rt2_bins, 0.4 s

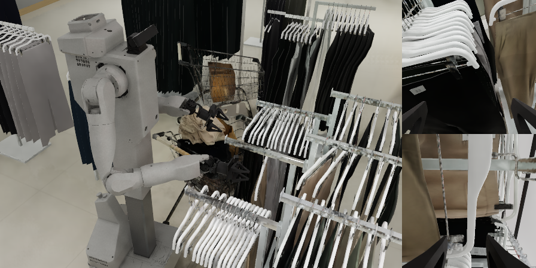R 668 -120 1177, 99 -11 0, 0 0 100, 39. L 456 228 1201, 94 -4 -34, -15 -94 -30, 89. Camera 890 -1474 2338, -26 78 -56, 95 32 0

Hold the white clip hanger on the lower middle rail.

0 140 128 129 128 128 128 144 128 128 128 128 128 128 3
